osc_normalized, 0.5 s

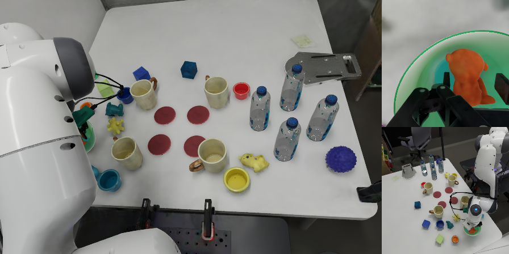R 468 431 48, -14 7 -99, -87 47 15, 61. Camera 16 -196 856, 53 18 -83, 8 -98 -17

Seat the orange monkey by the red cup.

[-0.001, -0.003, -0.012, 0.000, 0.000, 0.000, -0.39]
